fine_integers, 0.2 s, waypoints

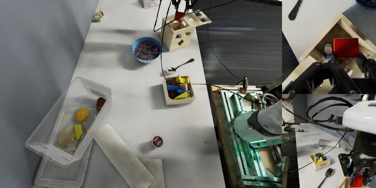R 522 369 200, -13 5 -99, 39 92 -1, 39. Camera -180 526 627, 45 5 -89, 6 -100 -2
52229,36870,19967,-5996,-29486,-292,3893

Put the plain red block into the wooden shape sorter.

52822,36969,19471,-6201,-29371,-468,43
